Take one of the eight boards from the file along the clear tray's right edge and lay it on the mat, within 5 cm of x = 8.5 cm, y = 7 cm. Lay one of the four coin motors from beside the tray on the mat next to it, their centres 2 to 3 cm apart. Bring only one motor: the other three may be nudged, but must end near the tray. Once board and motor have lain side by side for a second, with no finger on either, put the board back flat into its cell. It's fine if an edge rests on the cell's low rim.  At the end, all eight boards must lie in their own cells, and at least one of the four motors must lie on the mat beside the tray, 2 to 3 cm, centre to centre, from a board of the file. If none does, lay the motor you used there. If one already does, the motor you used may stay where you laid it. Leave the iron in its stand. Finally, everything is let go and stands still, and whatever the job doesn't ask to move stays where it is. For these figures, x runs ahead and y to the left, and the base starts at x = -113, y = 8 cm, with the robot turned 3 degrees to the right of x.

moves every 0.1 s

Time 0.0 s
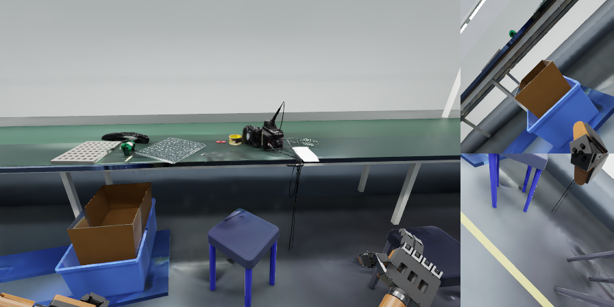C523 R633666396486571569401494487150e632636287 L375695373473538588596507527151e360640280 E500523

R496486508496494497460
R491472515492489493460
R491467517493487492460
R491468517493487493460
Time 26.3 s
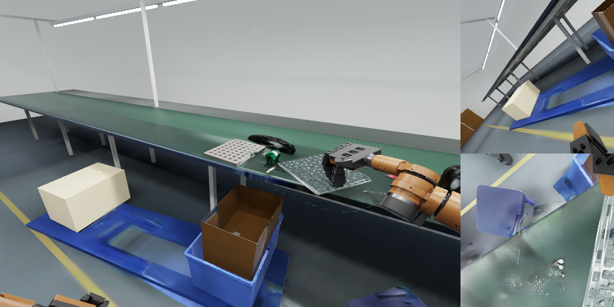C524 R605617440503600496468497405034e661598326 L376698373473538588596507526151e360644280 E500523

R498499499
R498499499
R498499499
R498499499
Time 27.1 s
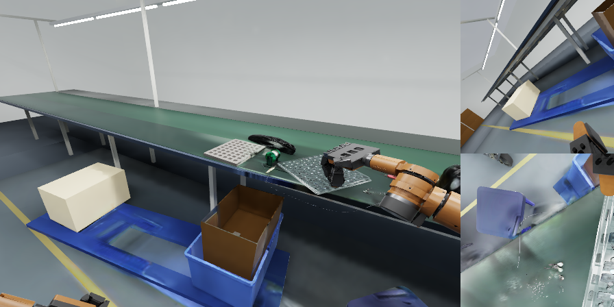C524 R604616440503600496468497405034e661599326 L376698373473538588596507526151e360644280 E500523

R498500499
hold
hold
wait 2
R505502502501501496500
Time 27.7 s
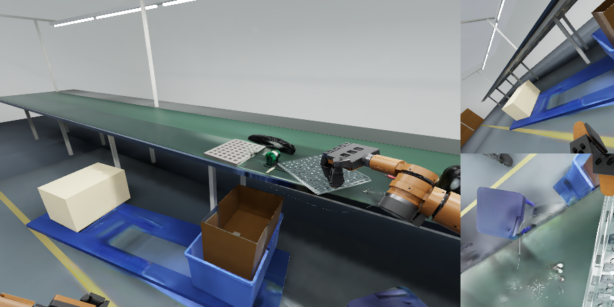C524 R604617440504600496468498405034e660599326 L376698373473538588596507526151e360644280 E500523

R509504504503501492500
R509505504504500492500
R509506503503500493500
R506504502502501496500
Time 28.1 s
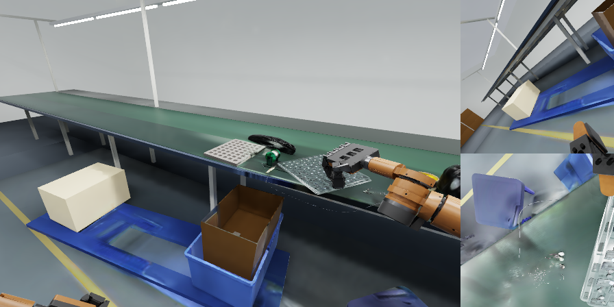C524 R608618441515599501467506406034e660600326 L376698373473538588596507526151e360644280 E500523

R503504501
R502506501
R502504501
R502502501
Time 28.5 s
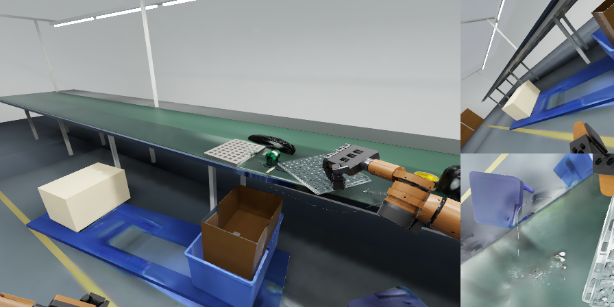C524 R608620442516599502467507406034e660601325 L376698373473538588596507526151e360644280 E500523

R503501501
R504501502
R506500503
R506500503
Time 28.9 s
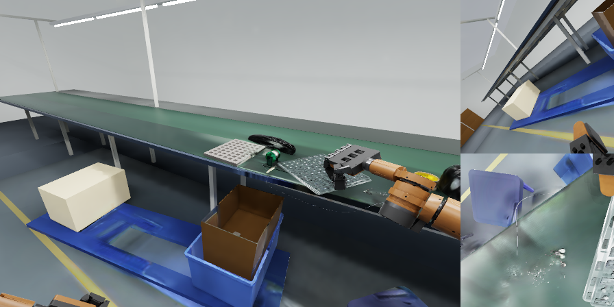C524 R610620443515599502467507406034e660601325 L376698373473538588596507526151e360644280 E500523

R505500502
R504500502
R505500503
R504500503
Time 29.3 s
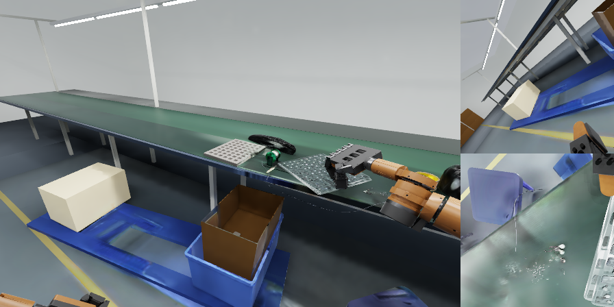C524 R612620444515599502467507406034e661600325 L376698373473538588596507526151e360644280 E500523

R503500502
R503500501
R503500501
R503500502
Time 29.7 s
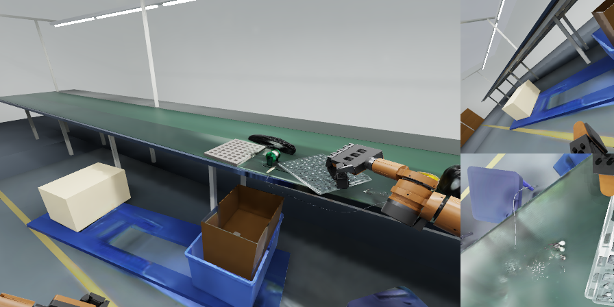C524 R613621444516599502467507406034e661600325 L376698373473538588596507526151e360644280 E500523

R503500502
R502500501
R502500501
R501498500
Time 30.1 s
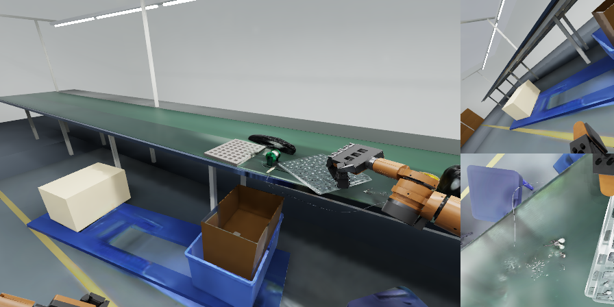C524 R614620445516599501467507406034e662599325 L376698373473538588596507526151e360644280 E500523

R499497500
R499497500498498503500
R499497499496497507500
R500496500496498508500
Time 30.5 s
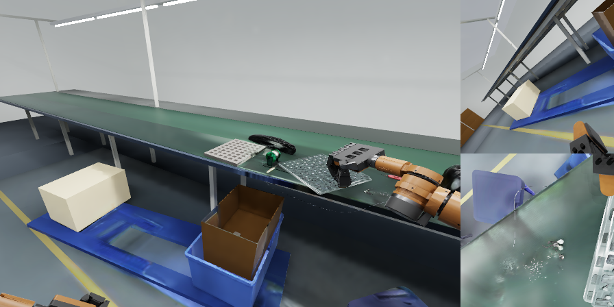C524 R613619444509600498470501405034e663597325 L376698373473538588596507526151e360644280 E500523

R500497501497498508500
R501498501498499504500
hold
hold
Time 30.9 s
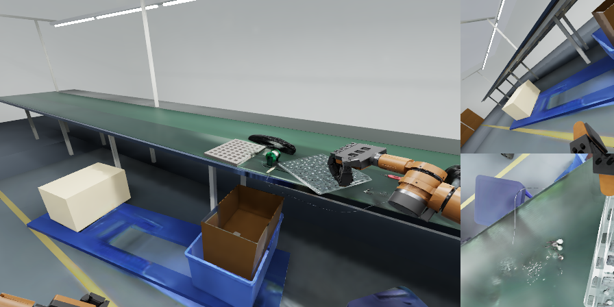C524 R614619445503600496471497404034e665594326 L376698373473538588596507526151e360644280 E500523

hold
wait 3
R498500498
R496501497500502500500
R496501497
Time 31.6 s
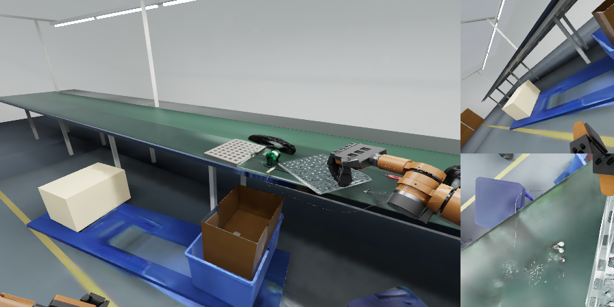C524 R613619444504600496469497405034e664596326 L376698373473538588596507526151e360644280 E500523

R496501497500501500500
R497501498500502500500
R496501498
R496501498500501500500
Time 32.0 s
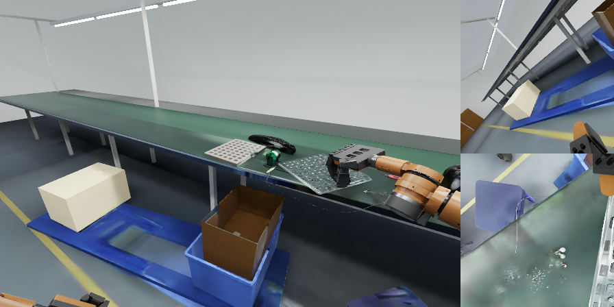C524 R611619443503600495467497406034e663597325 L376698373473538588596507526151e360644280 E500523

R498500498
R498500498500501500500
R498501499
R498501499
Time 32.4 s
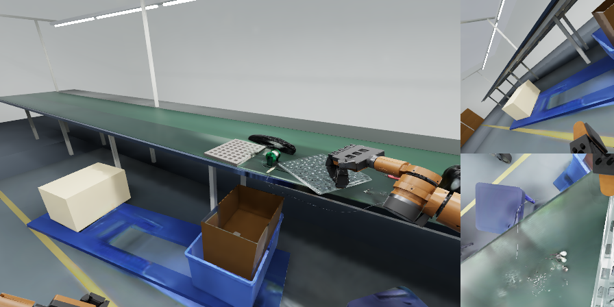C524 R610619442503600495466497406034e662599325 L376698373473538588596507526151e360644280 E500523

hold
R499501500
R499502500e496506499
R499503499e497507499
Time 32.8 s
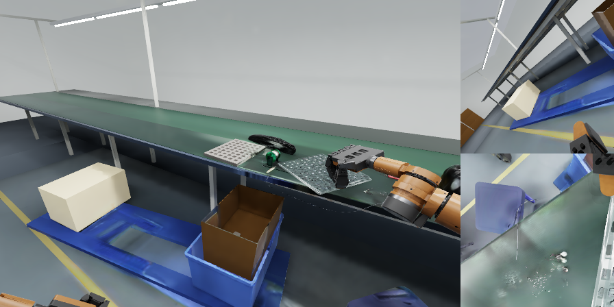C524 R610620442504600496466497406034e661600325 L376698373473538588596507526151e360644280 E500523

R498502499
R499502500
R499502500
R499502499
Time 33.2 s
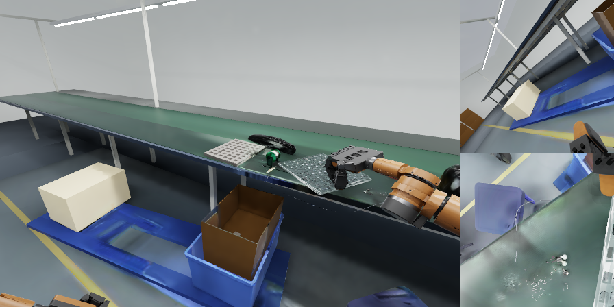C524 R610621442504600495466497406034e661601325 L376698373473538588596507526151e360644280 E500523

hold
R499501499
hold
hold
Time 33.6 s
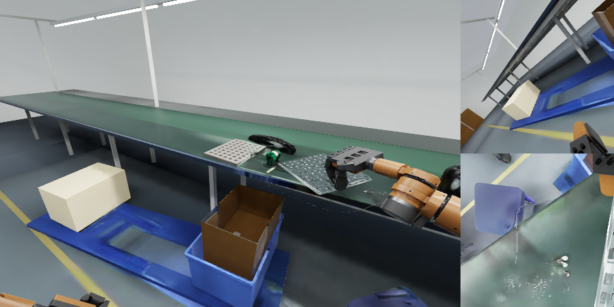C524 R609621442504600496466497406034e661601325 L376698373473538588596507526151e360644280 E500523

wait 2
R498501499
R497501499
R498501499
R498501499
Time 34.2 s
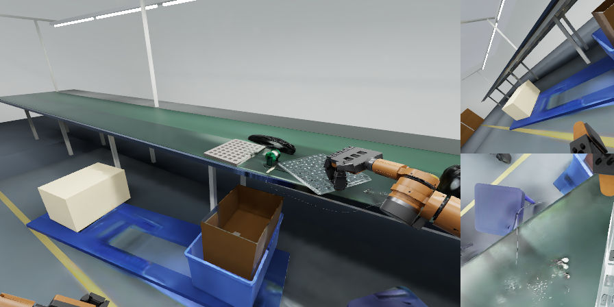C524 R609621441504600496466497406034e660601325 L376698373473538588596507526151e360644280 E500523

R498501499
R497501499
R498500499
R499498499
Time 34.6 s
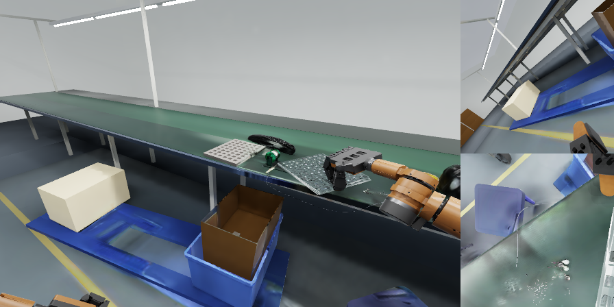C524 R608621441503600495466497406034e660601325 L376698373473538588596507526151e360644280 E500523

R499496499
R498496499
R498496500
R499498500
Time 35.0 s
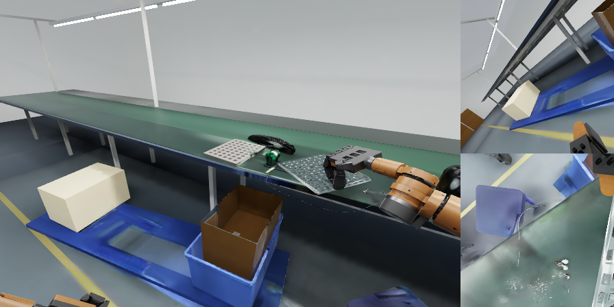C524 R607620441503600495466497406034e660601325 L376698373473538588596507526151e360644280 E500523

hold
hold
hold
R500501500501501499500
R501502500501500498500
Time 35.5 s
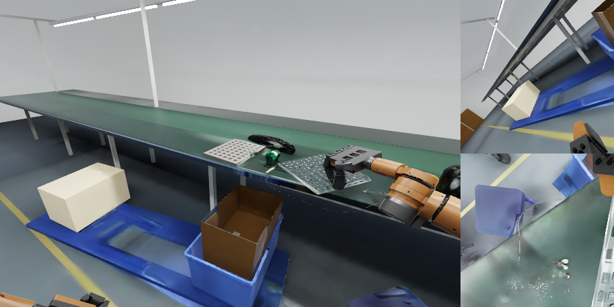C524 R607620441504600496466498406034e660601325 L376698373473538588596507526151e360644280 E500523

hold
R500501500501501498500
R500502500502501497500
hold
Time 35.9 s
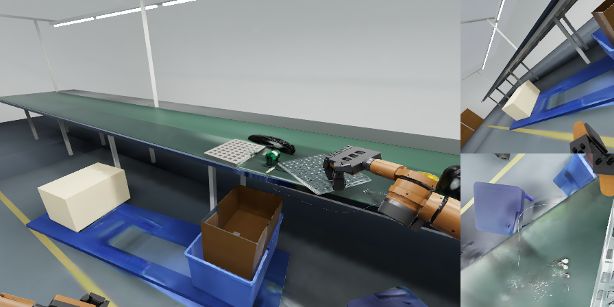C524 R607621441507600497465500406034e659602325 L376698373473538588596507526151e360644280 E500523

R500502500
hold
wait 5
R499500500
R498496499
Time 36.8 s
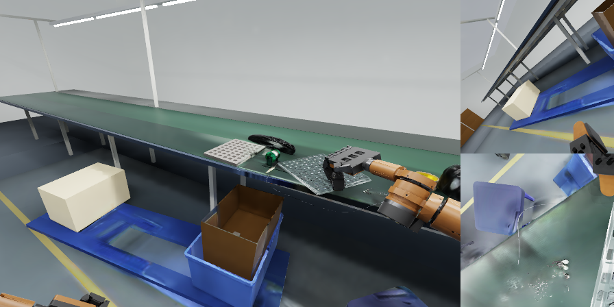C524 R607621441507600497466500406034e659602325 L376698373473538588596507526151e360644280 E500523

R498492499
R497492499
R496494499
R496495499
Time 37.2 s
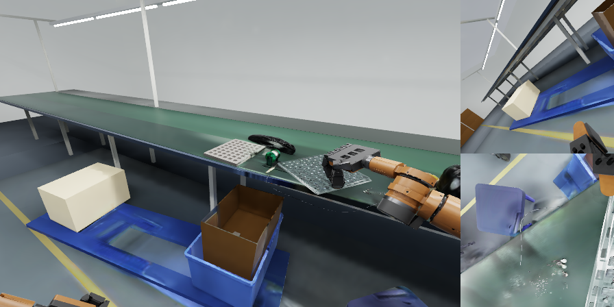C524 R606618440507600497465500406034e659601326 L376698373473538588596507526151e360644280 E500523

R496496498
R497498498
R498499499
R498499500
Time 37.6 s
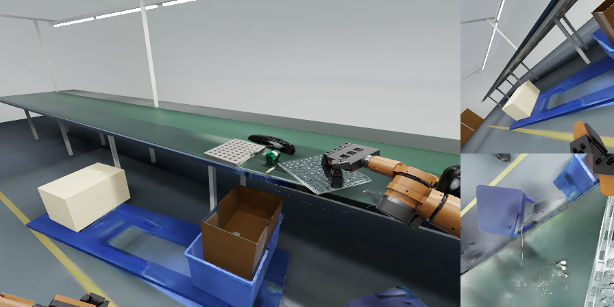C524 R605617439507600497466500406034e659601326 L376698373473538588596507526151e360644280 E500523

R498499500
R498500500
R499500500
hold
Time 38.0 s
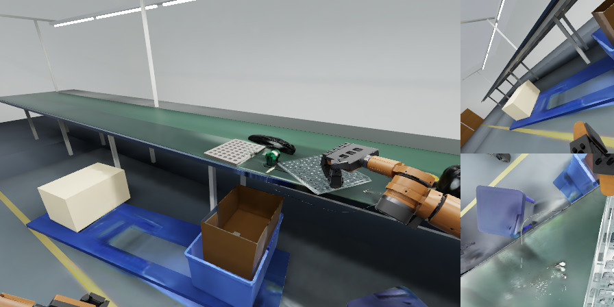C524 R604617439507600497466500406034e658601326 L376698373473538588596507526151e360644280 E500523

hold
hold
hold
hold
R494497500502500501500
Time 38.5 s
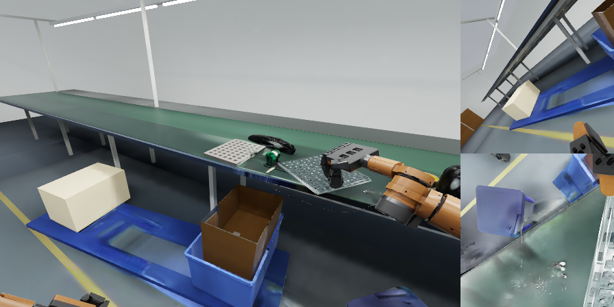C524 R603617439507600498465501406034e658601326 L376698373473538588596507526151e360644280 E500523

R489495500505500502500
R491497500504499501500
R490499500504499501500
R487499501505500502500
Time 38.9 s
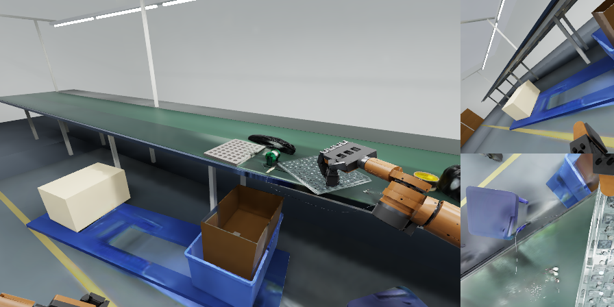C524 R599615440505600506466507406034e655606325 L376698373473538588596507526151e360644280 E500523

R486500501505500502500
R488500501504500502500
R488501500504500502500
R487501500505500502500
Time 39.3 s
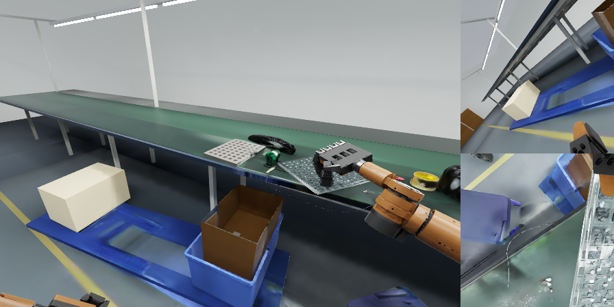C524 R593615440502599513465513407034e650612323 L376698373473538588596507526151e360644280 E500523

R486502501505500502500
R486502501504500503500
R490502500503500502500
R490503500503500501500
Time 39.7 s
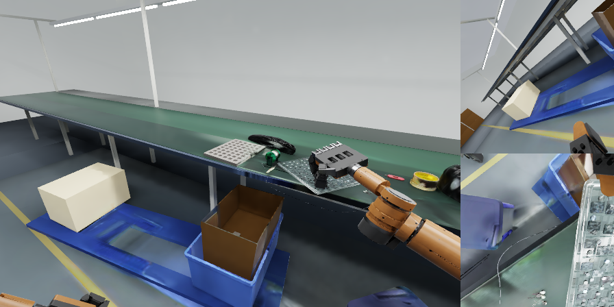C524 R588615441499598519465518408034e643618320 L376698373473538588596507526151e360644280 E500523

R488504501505500502500
R487504501505500503500
R487505501504500502500
R488507501504500502500
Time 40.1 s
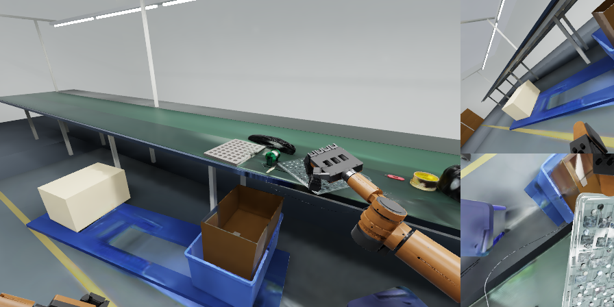C524 R583616441496596527464524410034e634624316 L376698373473538588596507526151e360644280 E500523

R490508500504500502500
R491508500503500502500
R494506500
R501503501
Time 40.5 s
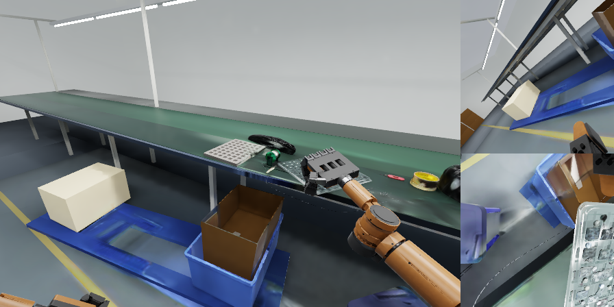C524 R580619441494595530464526410034e624629312 L376698373473538588596507526151e360644280 E500523

R506501502
R508501502
R508501501
R507500501
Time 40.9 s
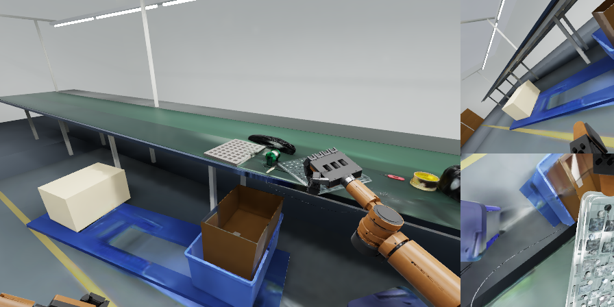C524 R583619442494595530464526411034e626629312 L376698373473538588596507526151e360644280 E500523

R506500501
R505500501
R505500501
R505500501
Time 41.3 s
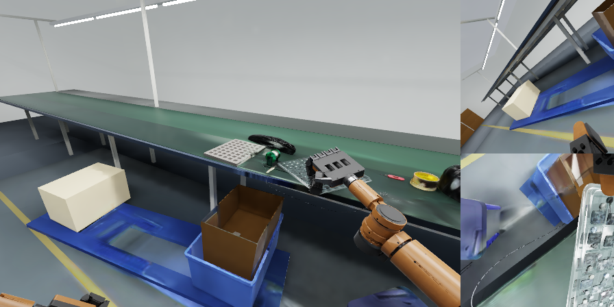C524 R585619442494595530464526410034e627629312 L376698373473538588596507526151e360644280 E500523

R504500501
R504500500
R504500500
R503500501
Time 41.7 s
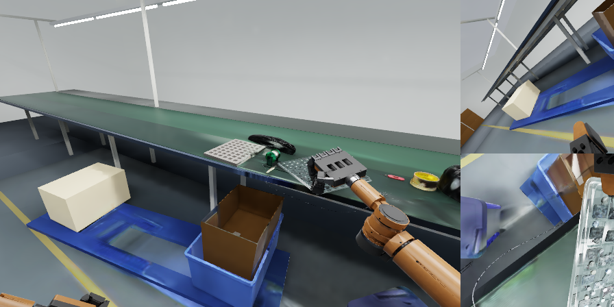C524 R587619443494595530464526410034e628629312 L376698373473538588596507526151e360644280 E500523

R502500500
R502500500
R502500500
R502500501
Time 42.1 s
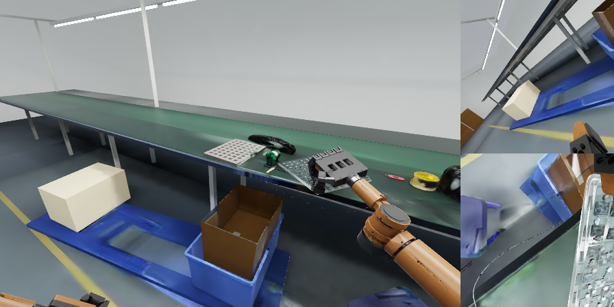C524 R587619443494595530464526410034e629629312 L376698373473538588596507526151e360644280 E500523

R502500501
R503500500
R503500500
R502500500
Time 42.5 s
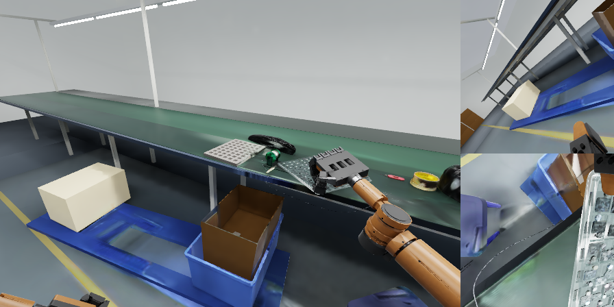C524 R589619443494595531464526411034e630629312 L376698373473538588596507526151e360644280 E500523

R502500500
hold
R502500500
R502500501
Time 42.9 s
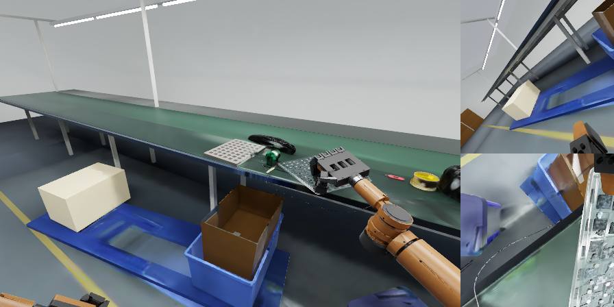C524 R589619443494595530464526411034e630629312 L376698373473538588596507526151e360644280 E500523

R501501501
R500500500
hold
hold
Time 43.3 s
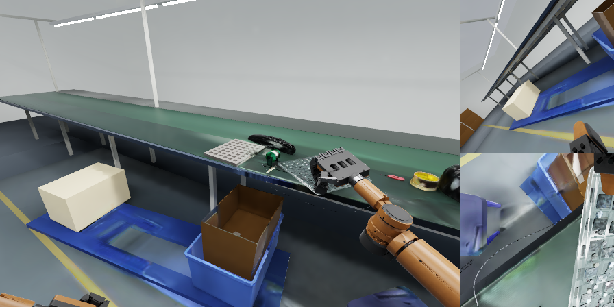C524 R589619443494595530464526410034e630629312 L376698373473538588596507526151e360644280 E500523

hold
hold
R498497500e499500500
R495494500e501498502
R489496499502501499500
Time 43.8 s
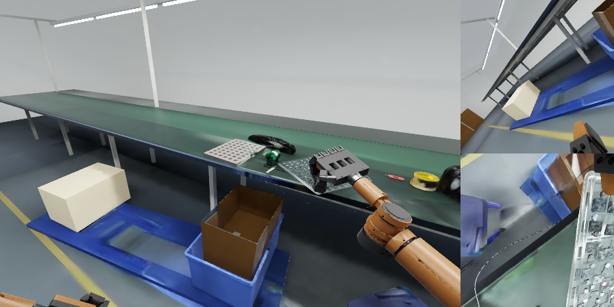C524 R588618443495595531464527411034e629629313 L376698373473538588596507526151e360644280 E500523

R487499499503501497500
R485500498502501498500e484502497
R488499499e487501498
R490502499
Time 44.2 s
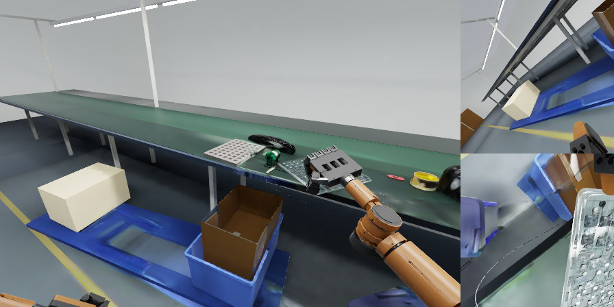C524 R583618443498594534463531412034e621630311 L376698373473538588596507526151e360644280 E500523

R487503499
R492502500
R498503500
R499506500
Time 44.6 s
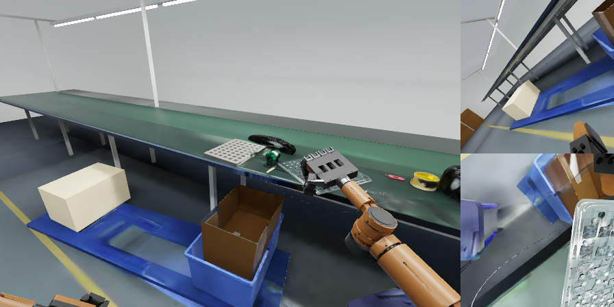C524 R580619442498594534464531412034e615630310 L376698373473538588596507526151e360644280 E500523

R503504501
R507501502
R508500503
R506501502e491500500
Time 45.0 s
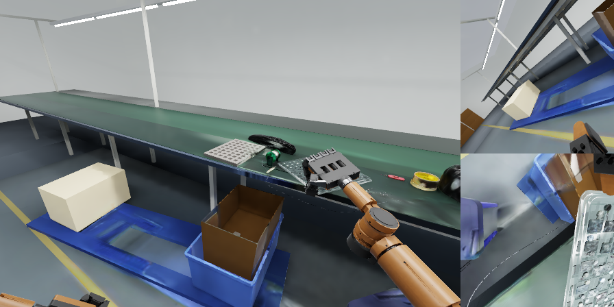C524 R583620443499594534463531412034e614631310 L376698373473538588596507526151e360644280 E500523

R506500502e492500499
R502500500
R504499500
R505500501
